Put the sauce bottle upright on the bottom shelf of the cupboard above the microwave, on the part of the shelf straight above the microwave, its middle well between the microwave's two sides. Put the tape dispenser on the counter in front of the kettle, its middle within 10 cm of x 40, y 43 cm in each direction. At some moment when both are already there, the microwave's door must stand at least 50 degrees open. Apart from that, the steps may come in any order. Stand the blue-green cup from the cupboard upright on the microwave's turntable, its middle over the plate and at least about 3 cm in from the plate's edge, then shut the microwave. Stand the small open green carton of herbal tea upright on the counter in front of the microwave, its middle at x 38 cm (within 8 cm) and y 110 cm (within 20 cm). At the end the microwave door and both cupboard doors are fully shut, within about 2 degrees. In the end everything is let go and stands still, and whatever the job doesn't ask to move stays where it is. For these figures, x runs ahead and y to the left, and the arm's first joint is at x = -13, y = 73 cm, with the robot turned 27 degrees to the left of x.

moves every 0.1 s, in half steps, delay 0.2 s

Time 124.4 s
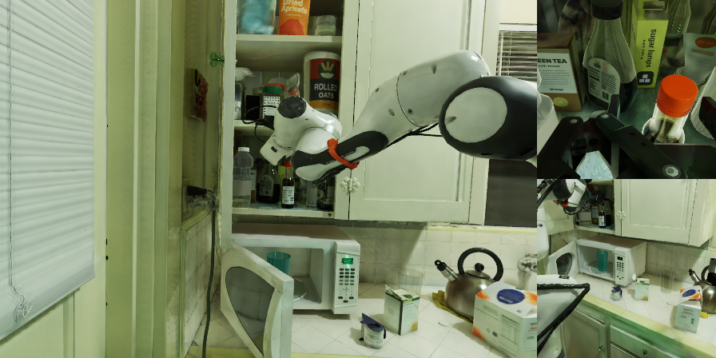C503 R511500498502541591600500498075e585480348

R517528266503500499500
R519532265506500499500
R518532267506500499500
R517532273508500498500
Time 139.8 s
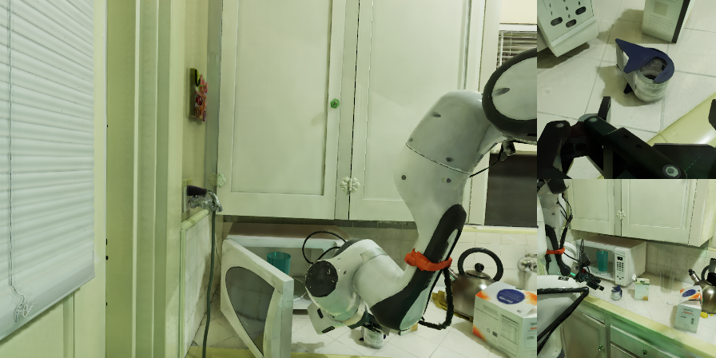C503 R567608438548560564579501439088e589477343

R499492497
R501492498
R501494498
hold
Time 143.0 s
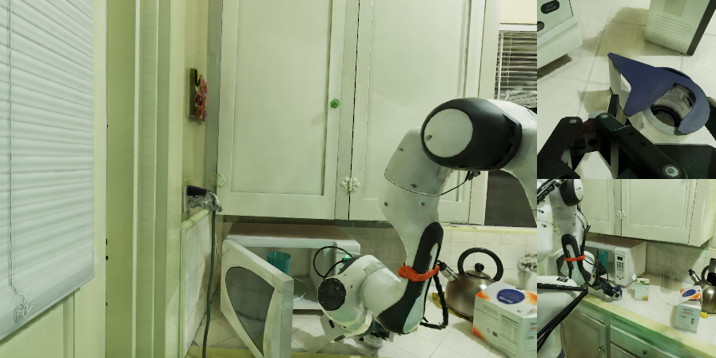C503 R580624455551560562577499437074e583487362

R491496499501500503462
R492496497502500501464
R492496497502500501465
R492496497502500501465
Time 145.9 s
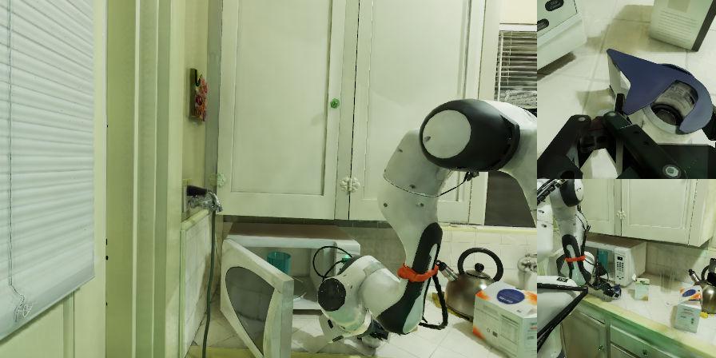C503 R579623455550560562577501436067e584486360

R578432441498510496490
R601436428497514498490
R623444428495516497490
R633450430494518498490
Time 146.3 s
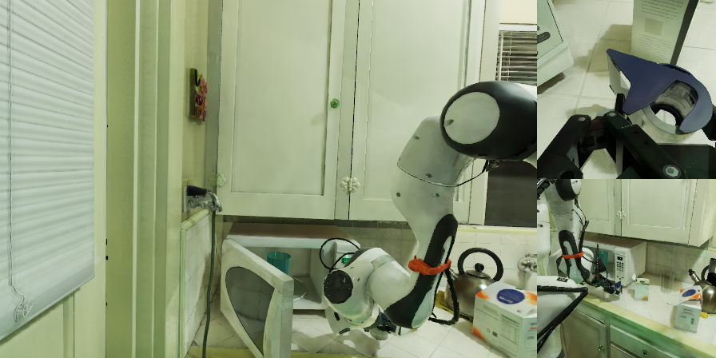C503 R585615451553558562575502434067e588482354

R639460446496520499490
R642470460496520499490
R649482482496520499490
R654494499494520501490
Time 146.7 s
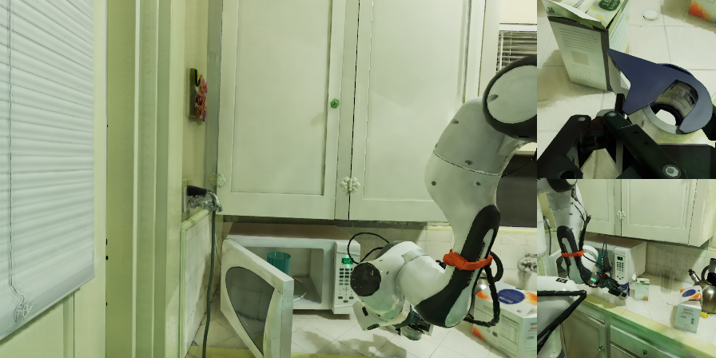C503 R604609442560558555567501426067e597477344

R660508515494520501490
R663520527494518506490
R651530533494516506490
R642540539494516506490
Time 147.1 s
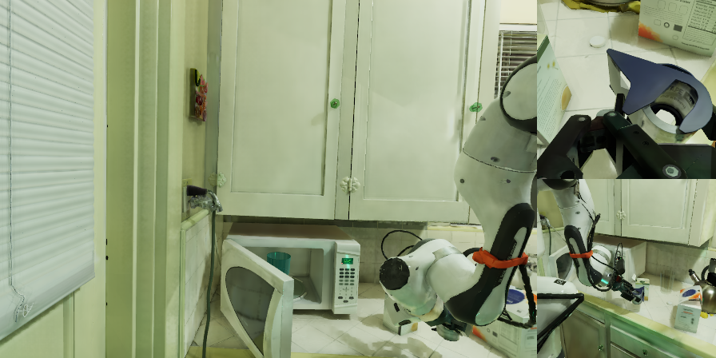C503 R631607439568558545555501416066e603476343

R626554541493512503490
R615564543494510501490
R590570538496506502490
R569570534
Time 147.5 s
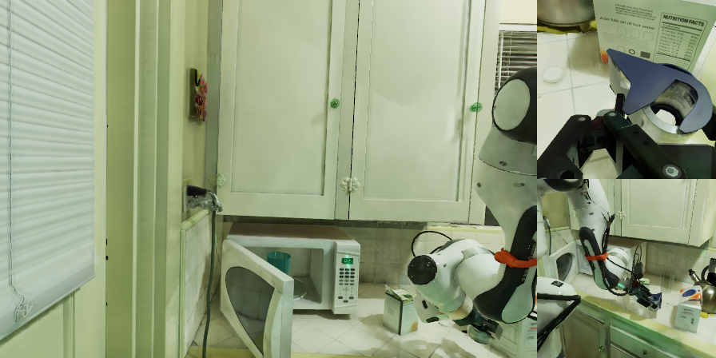C503 R652611441571559538546501411066e606478349

R548568529
R538564526
R532558524
R529556522
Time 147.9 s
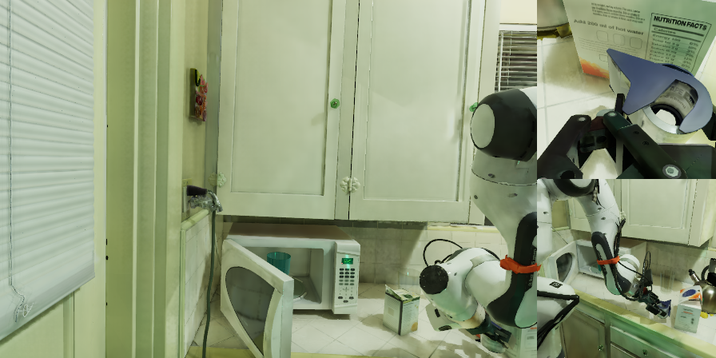C503 R660618442572559536544500410066e605481358

R523544520
R518534519
R514524519
R512520518
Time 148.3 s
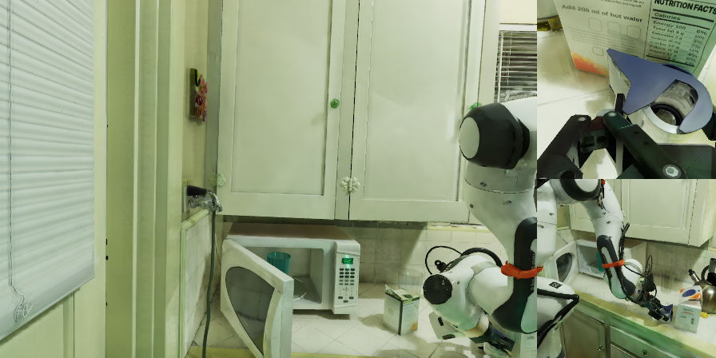C503 R662623442572559536544500410066e605484363

R511518517
R511516517
R510516514498500503522
R508512510499500502522
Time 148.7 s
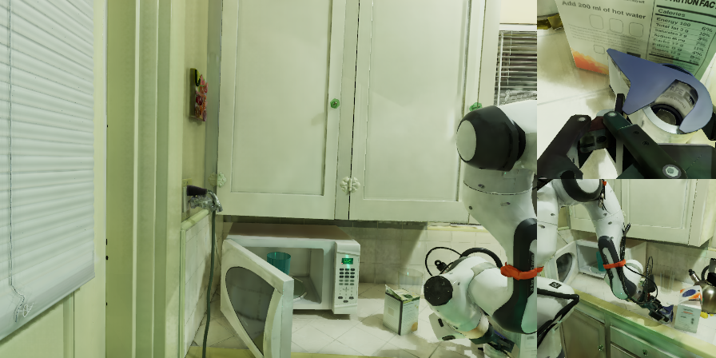C503 R662623443572560536545500411066e605485364

R503508507500500500522
R499504502500500500516
R498502499500500500507
R497498498
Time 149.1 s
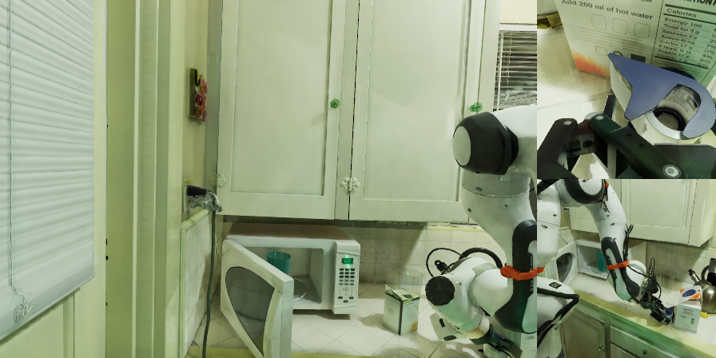C503 R664625445571560536545500411089e605486366

R497496498
R497496498
R497496498
R497496498
R497496498
R497496498
R497496498
R497496498
R497496498
R498496496
R499496497
R499496497
R501498496
R501498496
hold
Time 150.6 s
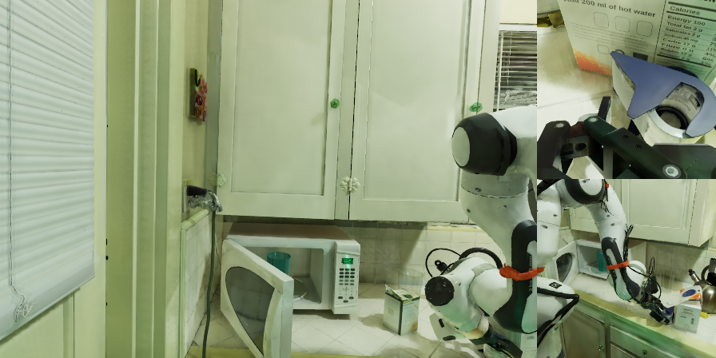C503 R663625445571560536545500411089e605486367

hold
hold
hold
hold
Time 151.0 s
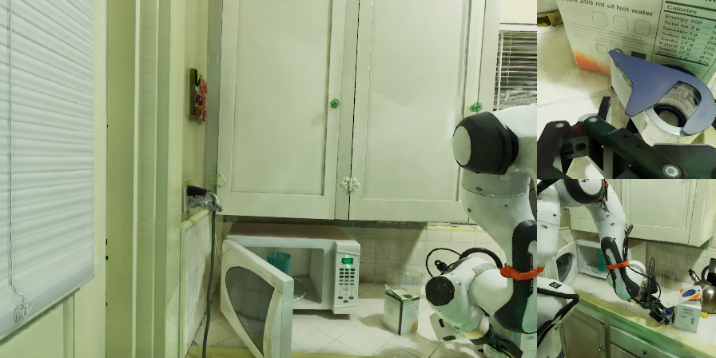C503 R663625444571561536545500411089e604486366

R487486491
R469474484
R439448469
R415428455
R385416438498496496500
R365414425499492494500
R351418413498488492500
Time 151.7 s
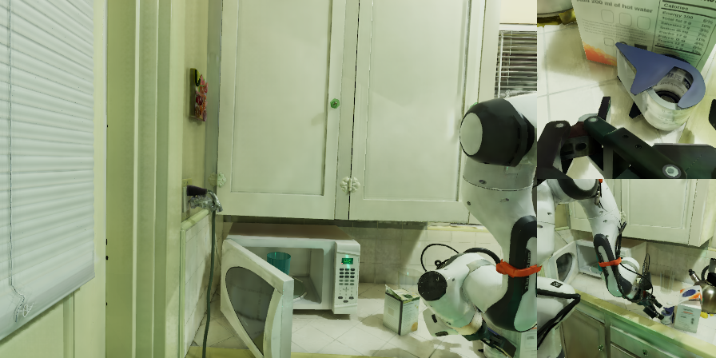C503 R655620442571560537545502411089e604482358

R346424407499486490500
R343432407501484488500
R342438409501484488500
R342444412501484488460
